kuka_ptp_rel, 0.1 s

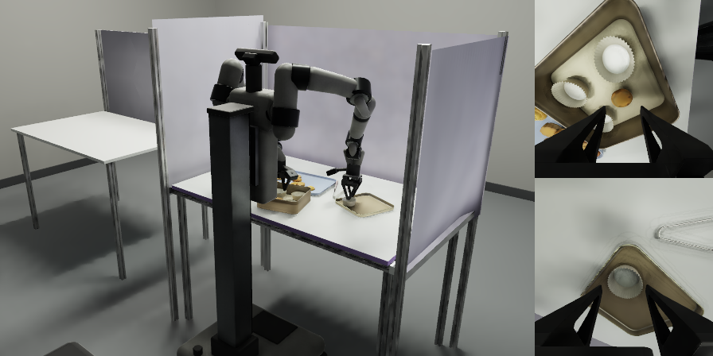R joints -77 38 -110 -84 15 14 -48, 392 -215 41, -19 -5 -98, 93 30 -20, 67. L joints -63 25 -108 -126 37 69 -1, 210 22 66, 0 0 -100, -95 31 0, 53. Torso joints 640. Base. Camera -1312 -1148 819, 73 59 -34, 63 -78 0

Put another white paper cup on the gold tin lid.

R: PTP_REL {A1 -1.91, A2 0.11, A3 -0.83, A4 -1.95, A5 -1.00, A6 -1.06, A7 -0.07}
R: GRIP(68.0)
L: PTP_REL {A1 -1.49, A2 3.10, A3 0.08, A4 -0.81, A5 0.10, A6 -1.43, A7 -0.60}
L: GRIP(54.5)
